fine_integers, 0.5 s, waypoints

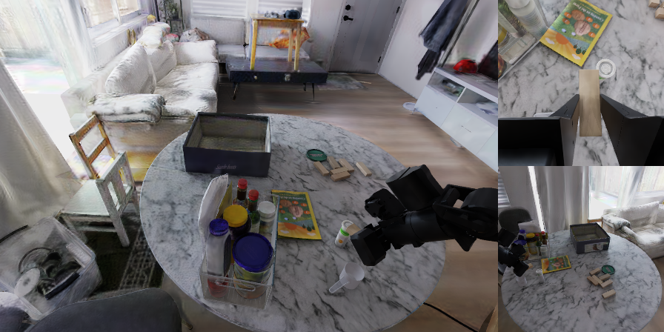R 376 5 131, 51 -6 -86, -12 -99 -1, 21. Camera 300 447 595, 59 -52 -63, -62 -78 6
37576,463,13057,29989,-1811,8250,2082

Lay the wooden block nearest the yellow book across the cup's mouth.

34613,3951,8304,30032,-1739,8269,1593
